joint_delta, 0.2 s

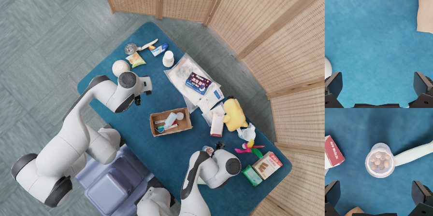R joints 4 -10 0 -148 4 139 25, 434 -211 194, 1 5 -100, -93 -36 -3, 85. L joints 10 -38 1 -156 1 118 -5, 329 318 291, 0 1 -100, -48 -88 0, 85. Camera 317 99 1418, 5 6 -100, 76 -65 0

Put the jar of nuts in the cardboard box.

R489529510490466528602501 L500500500500500500500499
